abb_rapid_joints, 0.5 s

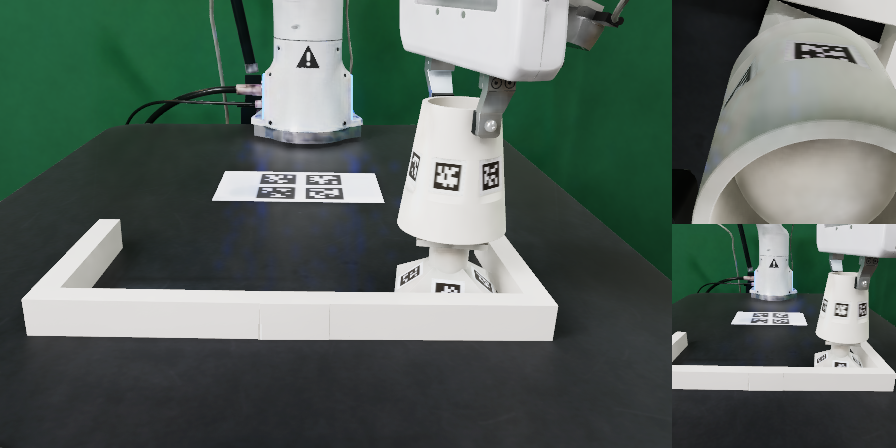R joints 37 27 -28 -115 19 138 121, 595 96 161, 0 0 -100, 99 17 0, 64. Camera 1082 -41 249, -93 8 -35, 8 100 3
MoveAbsJ [36.6,27.3,-28.4,-115.1,18.6,138.2,120.9], vmax, fine, tool0;
g_MoveTo 63.5;

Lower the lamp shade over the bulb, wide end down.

MoveAbsJ [36.2,28.6,-27.8,-114.8,19.3,139.4,120.5], vmax, fine, tool0;
g_MoveTo 22.8;
